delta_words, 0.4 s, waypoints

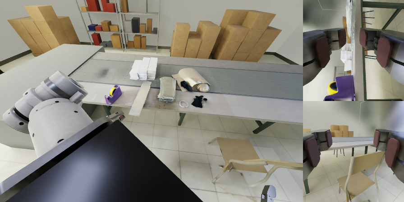R 610 616 2, 65 -13 75, 75 -1 -66, 101. L -245 768 563, 73 1 68, -1 100 -1, 41. Base. Head 42 46. Camera 782, 1 72 69, 100 -2 0

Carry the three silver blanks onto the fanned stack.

R right 0 tipaway 0 L right 75 down 3 away 48 tipaway 0 close 1 B500500500
